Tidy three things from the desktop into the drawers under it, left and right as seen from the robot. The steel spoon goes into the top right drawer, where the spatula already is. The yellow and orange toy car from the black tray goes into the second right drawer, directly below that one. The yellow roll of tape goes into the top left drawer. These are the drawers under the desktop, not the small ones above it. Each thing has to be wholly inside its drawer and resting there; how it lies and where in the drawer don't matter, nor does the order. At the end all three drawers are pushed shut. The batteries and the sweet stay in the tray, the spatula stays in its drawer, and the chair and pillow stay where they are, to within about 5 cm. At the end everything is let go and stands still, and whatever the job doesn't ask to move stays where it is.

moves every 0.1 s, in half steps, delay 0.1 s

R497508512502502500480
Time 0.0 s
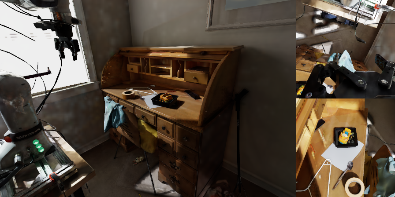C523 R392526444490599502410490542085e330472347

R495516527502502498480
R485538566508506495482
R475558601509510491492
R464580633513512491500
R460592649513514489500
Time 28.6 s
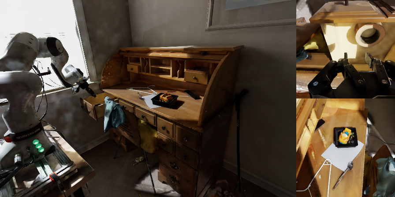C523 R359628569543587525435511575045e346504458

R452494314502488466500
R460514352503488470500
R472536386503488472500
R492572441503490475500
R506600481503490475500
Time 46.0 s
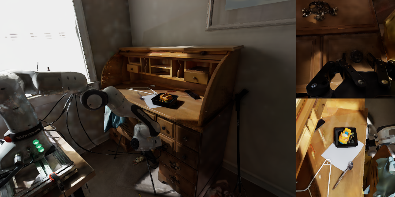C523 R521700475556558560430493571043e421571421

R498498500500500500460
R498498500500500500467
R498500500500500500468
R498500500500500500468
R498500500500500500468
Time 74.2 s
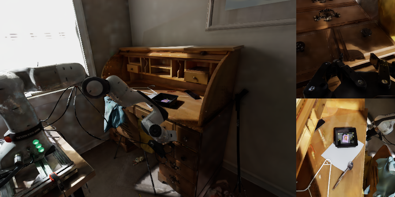C523 R529685464529574560433471568065e428557419

R521520506
R519520504
R516518502
R514518502
R513516505
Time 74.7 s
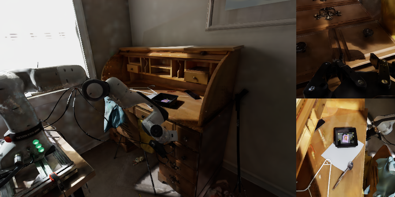C523 R531687463530574560433471569065e427560418

R511510507
R511502511
R513492511
R513488509
R509488505
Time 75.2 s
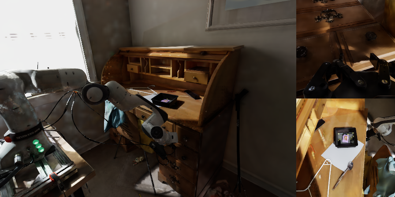C523 R531689464530575559433472569065e426564418

R509488505
R506488503
R504490504
R502492502
R500494500
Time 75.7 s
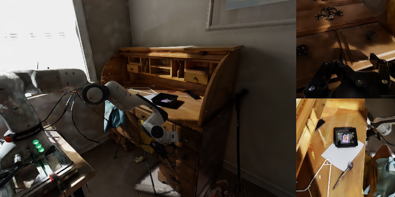C523 R532689464530575559433472569065e426565418

R498496500
R498496500
R498496500
R498496500
R498496500
R498496500
R498496500
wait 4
R496502500
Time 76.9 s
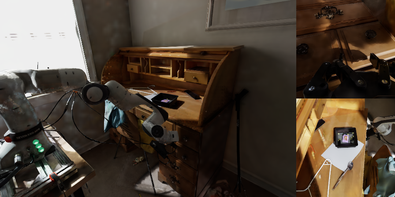C523 R532688464530574559433472569065e426564418

R496502500
R496504498
R496504498
R498504498
R498504496
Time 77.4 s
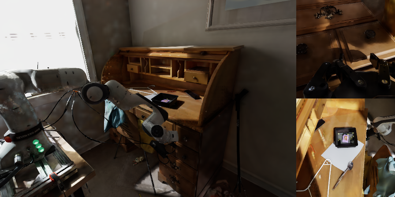C523 R532688465530574560433472569065e426564418

R500504496
R500502496
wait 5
R491502493
R480500484
R456486467
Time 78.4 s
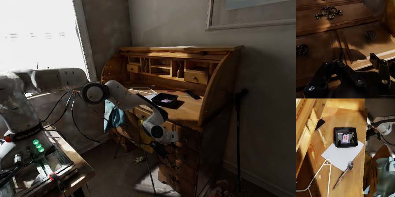C523 R531688464530574560433472569065e427561418

R435466455
R422432464502502504500
R413402479507500507500
R413370512511500511500
R415350535515500512500
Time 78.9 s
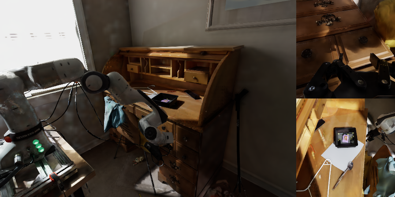C523 R520678460530572562434469568065e429542419

R433360546515500512500
R446380544511502513500
R476424537507502509500
R498460532503502508500
R515490529501502508500
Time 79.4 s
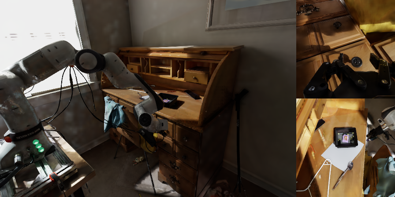C523 R515660470528568568434462565065e428524420

R527506525499502508500
R534512520497502506500
R540516520
R535522510
R528526503
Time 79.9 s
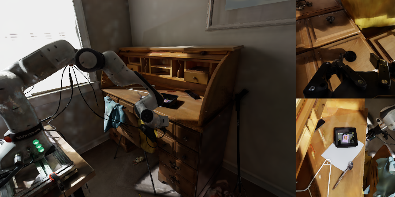C523 R517658475526568569435459564065e427524421

R526526497494502503500
R524524495494502503500
R524522495494502503500
R523520493494502503500
R523518493496504502500
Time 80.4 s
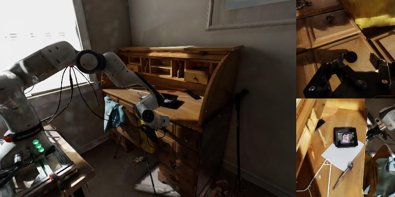C523 R517659475525568569435459564065e427526422

R520510498
R514504500
R508498503
R504496502
hold
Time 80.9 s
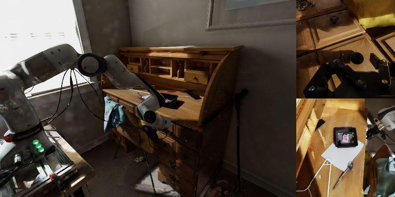C523 R520661475526569567436460566065e427529422

R498498498
R498498496
R496498496
R496498496
R496498498
R496498498
R496498498
R496498498
R496498498500500500460
R496498498500498500460
R498496500500498500460
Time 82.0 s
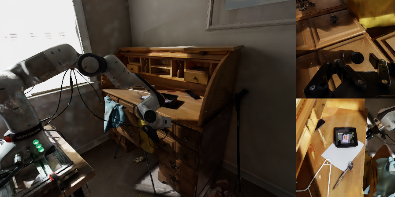C523 R520661474526570567437460566053e427529422

R498496500500498500460
R498496500500500500460
R500496500500500500466
R500496500500500500468
R500496500500500500468
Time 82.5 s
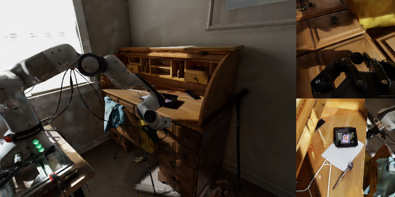C523 R520661475526570567436460566033e427528422

R500496500500500500468
R500496500
R500496500
R500496500
hold
R489496489
R478496480498498502490
R448496451494496505490
R424496426491494509490
R397496401489492511490
R377496383487490513490
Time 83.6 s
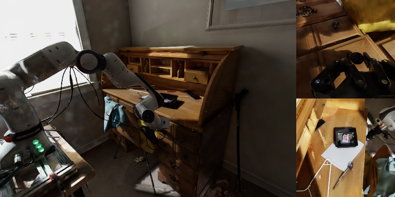C523 R513661468523573565437461567033e427523421

R365496372488490515490
R361496368488490515490
R361496368488490515490
R363496368488490515490
R363496370488490515490
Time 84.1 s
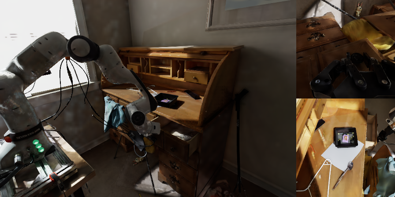C523 R489662445511581558436461567033e424509417

R366494374488490515490
R379494386491492513490
R392494399493492511490
R419494424497496506490
R442494446
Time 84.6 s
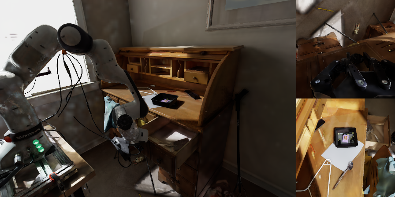C523 R470662427503585552436461567033e422502413

R466494469
R485494488
R496494498
R502494504
R502494504506500499490
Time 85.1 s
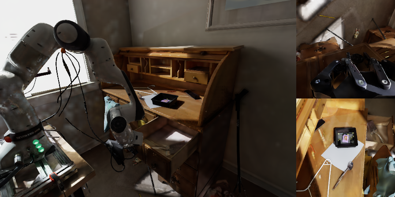C523 R465662422502586551437461567033e422500412

R503494506506500499490
R503494506506500499490
R505494506
R505494508
R507494507
R507494507
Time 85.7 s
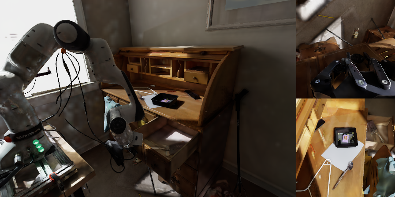C523 R465662422502585552437460566033e422500411

R507494509
R507494509
R507494509
R507494507502500498526
R507494507502500498526
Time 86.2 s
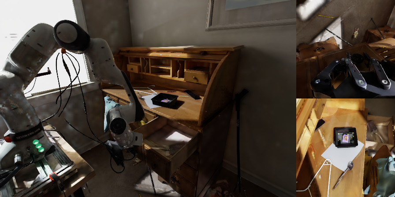C523 R465662422501585553437460566033e422499411

R500486496502500498526
R491484475498500498518
R474470443494498497509
R463458416490496497500
R461438418485486490500
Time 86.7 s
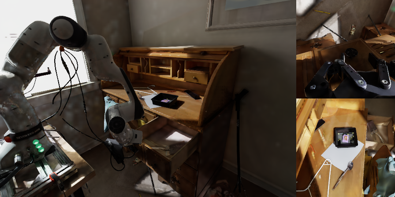C523 R464655422503582557435459564059e418494409

R464420431482476484500
R473394455477464474500
R478376468472456467500
R483364478466450462500
R486356485463448460500
